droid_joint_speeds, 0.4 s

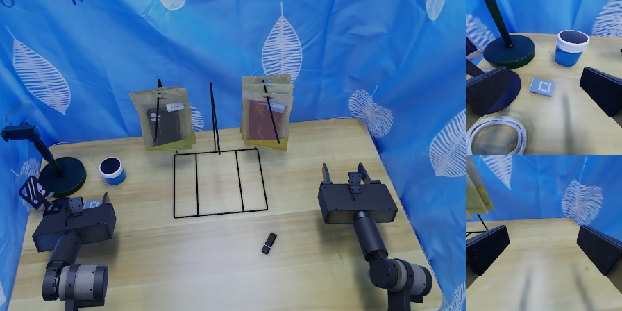R joints -97 100 97 -111 12 29 -21, 575 -287 104, 97 0 -26, 0 -100 0, 85. L joints 74 96 91 97 -162 56 -13, 516 373 59, 84 15 -53, 18 -98 0, 86. Camera 78 4 867, 58 -1 -81, -1 -100 0

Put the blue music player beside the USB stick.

[0.00, 0.00, 0.00, 0.00, 0.00, 0.00, 0.00, 0.00, -0.01, -0.04, -0.01, -0.09, -0.05, -0.08, 0.01, 0.07]
